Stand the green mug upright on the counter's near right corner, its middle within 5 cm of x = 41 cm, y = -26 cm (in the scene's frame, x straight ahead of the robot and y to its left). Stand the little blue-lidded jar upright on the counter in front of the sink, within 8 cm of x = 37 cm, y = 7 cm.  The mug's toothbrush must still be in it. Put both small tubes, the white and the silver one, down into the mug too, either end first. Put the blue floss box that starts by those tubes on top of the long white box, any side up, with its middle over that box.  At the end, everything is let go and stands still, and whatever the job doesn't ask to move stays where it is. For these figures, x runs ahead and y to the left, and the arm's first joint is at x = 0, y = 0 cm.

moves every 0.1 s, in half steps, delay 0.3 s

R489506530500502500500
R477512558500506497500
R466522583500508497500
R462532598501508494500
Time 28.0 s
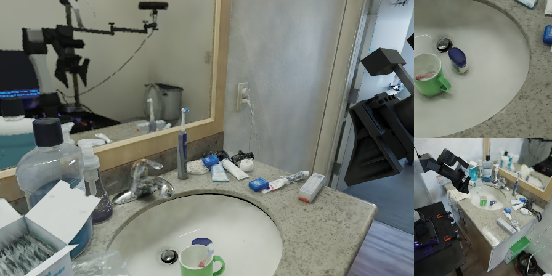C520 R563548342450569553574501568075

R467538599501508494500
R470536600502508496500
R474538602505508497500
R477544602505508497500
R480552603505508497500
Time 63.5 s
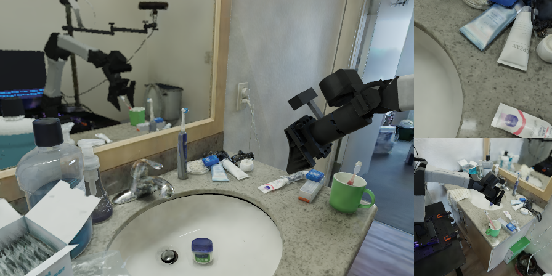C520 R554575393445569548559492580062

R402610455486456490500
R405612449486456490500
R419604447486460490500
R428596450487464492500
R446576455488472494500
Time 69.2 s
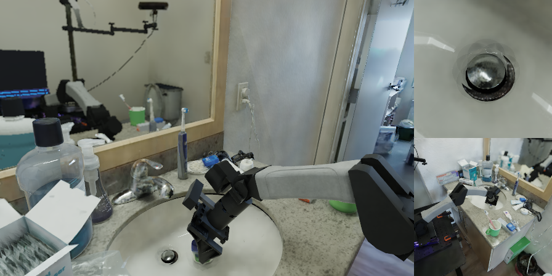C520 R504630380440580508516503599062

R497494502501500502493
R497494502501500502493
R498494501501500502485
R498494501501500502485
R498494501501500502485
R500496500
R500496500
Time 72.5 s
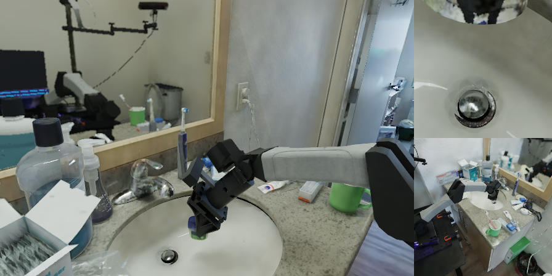C520 R500611384433573515516495599032

R506376505516502518490
R518392497512504516490
R523408494510504515490
R527422490508506514490
R528426488506506513490
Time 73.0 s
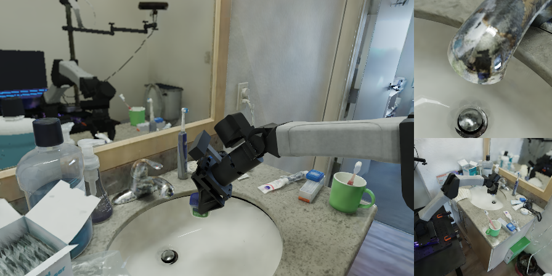C520 R503593382430569518517492598032

R531428485508506514490
R535426487509506513490
R538428485510506515490
R540430487510506515490
R540438484510508515490
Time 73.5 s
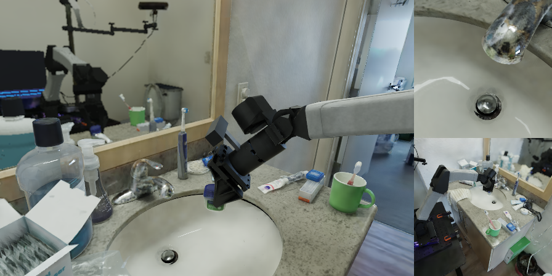C520 R514583371431570517518494598032

R541444481508508514490
R543452477508508514490
R543456477508506514490
R546462475509506513490
R543466474509506513490
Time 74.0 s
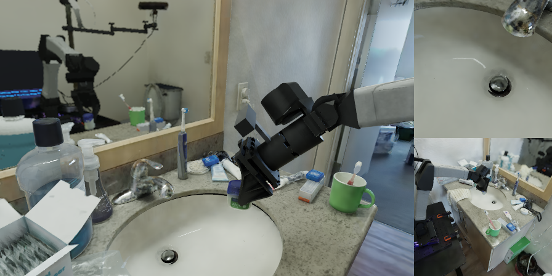C520 R524576362431569519521495598032

R544472472508506511490
R544476472506506513490
R545482470506508513490
R545488470506508513490
R524486488508506511490
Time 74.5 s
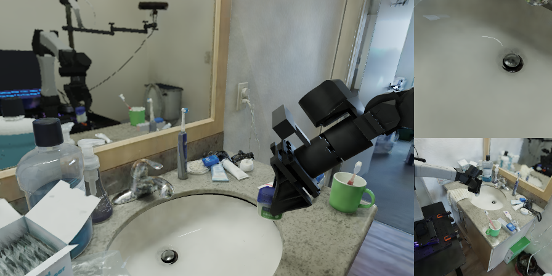C520 R538573350431569520523496597032

R517496493505506511490
R519508492504508509490
R511540495499510506490
R496556505494512502490
R477554523495512503490
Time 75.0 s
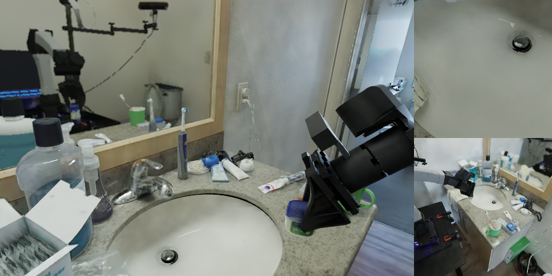C520 R548575341431569521526497596032

R473552531499508506490
R475550530503506508490
R478542528506504508490
R476532529509504509490
R475518530509502509490
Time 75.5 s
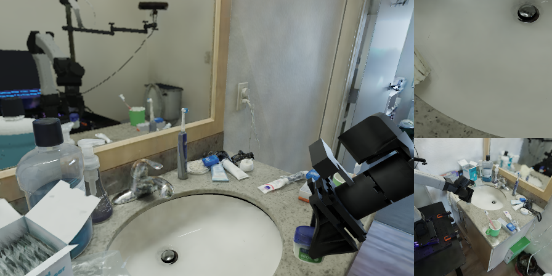C520 R551587338434573519531503595032

R475514527509502509490
R477514526507502510490
R479518522506502508490
R481522521505502507490
R481520521505502507490
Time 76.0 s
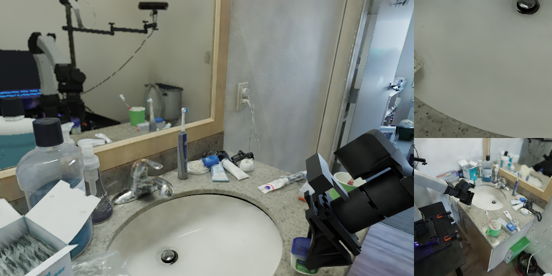C520 R550592339434572521532502595032

R481518521505500507490
R481512521505500507490
R481506521505500507490
R481504521505500507490
R482504520505500507490
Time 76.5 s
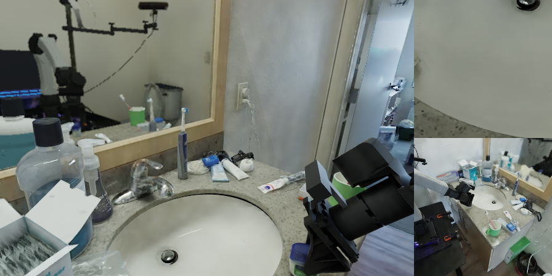C520 R550595339434572521532502595032

R482504520505500507490
R483504517505500507490
R484502516503500505490
R490500510
R495500506
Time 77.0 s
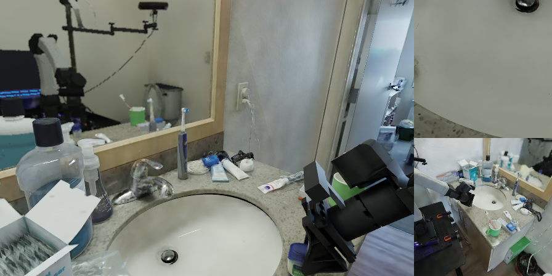C520 R549596340433571522532501595032

R497500502
hold
hold
hold
R500500500500500500522
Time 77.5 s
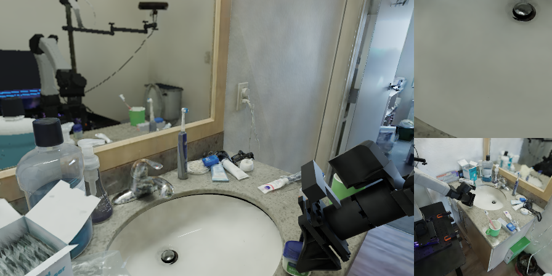C520 R548596342432570523532500595032

R502500499500500500522
R502500499500500500517
hold
hold
hold
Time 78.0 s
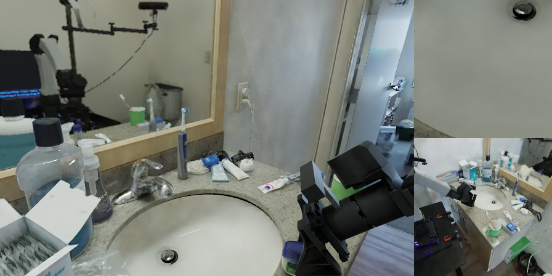C520 R548596342432570522532501595052

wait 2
R490466510510500510500
R479434522520500518500
R476392525530500528500
R476358525536500533500
R485344523539500534493
R493348522536500531493
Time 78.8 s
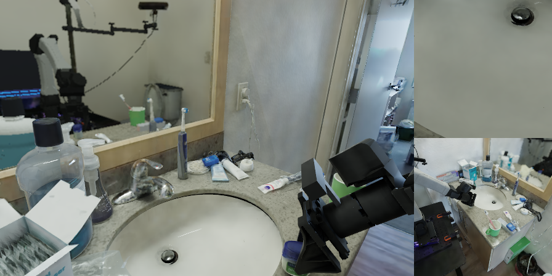C520 R546591343429566526532498595052

R500384549531498512495
R503410577527496496500
R515446604522496479500
R526484609516494467500
R536516602509492457500
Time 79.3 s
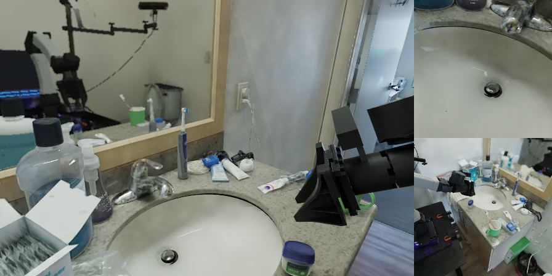C520 R544564350419545538534482592040

R543528595505488455500
R550526592503486456500
R554522589504484458500
R559526586503484459500
R562530581499482461500
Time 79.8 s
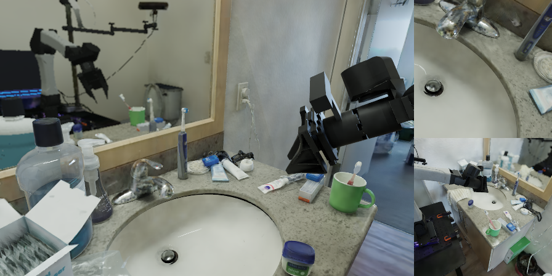C520 R548559376428555543528467590042

R568538575498480462500
R574540573496480463500
R580544564495478465500
R580546558493478466500
R585550550491476470500
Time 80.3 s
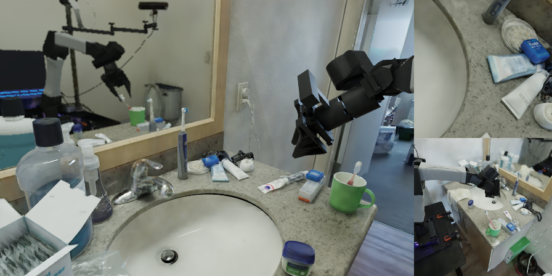C520 R560560397438566542515458589042

R586554545489476471500
R579554532490476475500
R573554520489476478500
R555548505487478482500
R542538500488480486500
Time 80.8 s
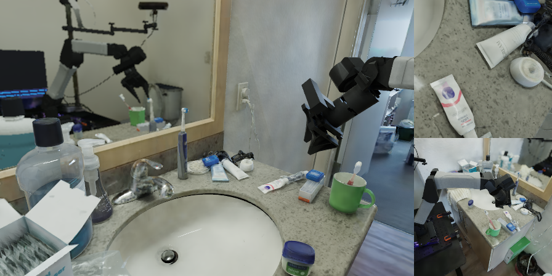C520 R576566413446575537500456590042

R527530496491484491500
R517526490491488494500
R511522487492492496500
R504520492493494497500
R503520493493496497500
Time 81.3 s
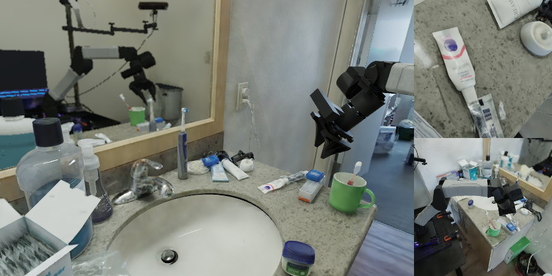C520 R585570416449580530489459591042

R501518494494496499500
R502518496
R502516496
R503516498
R503512498
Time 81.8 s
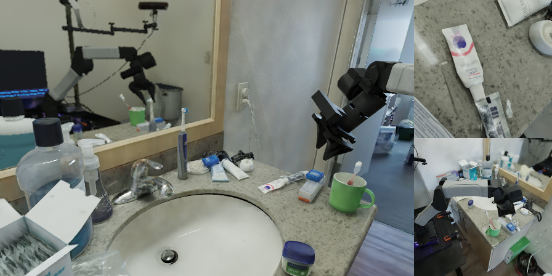C520 R585570415449581529488460591042

R502504499
hold
R498494501
R500494503
R500496503
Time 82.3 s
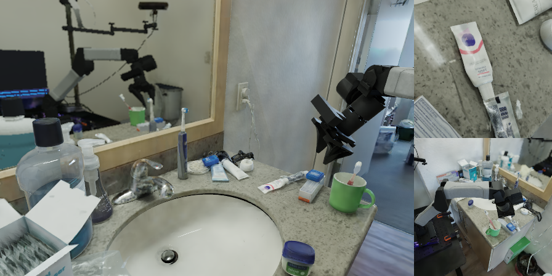C520 R586573415449582526487462592042

R500496503
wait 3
R469518512499504508507
R439538524495508521507
R410556532492510527500
R392568535490510534500
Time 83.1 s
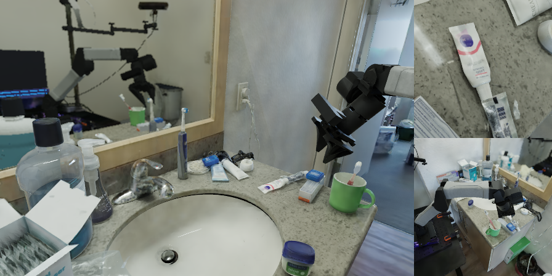C520 R586573415448581527487462592045

R385566528490508534500
R390554524490508534500
R419540521492508527500
R443536516494506519500
R465526513496506512500
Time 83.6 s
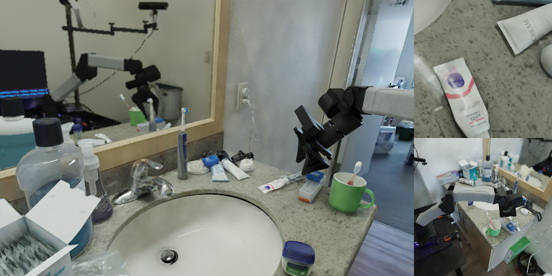C520 R570586419437574523498468595049

R477520509499504508500
R480512507499502506500
R482514503
R486516500
R487514499
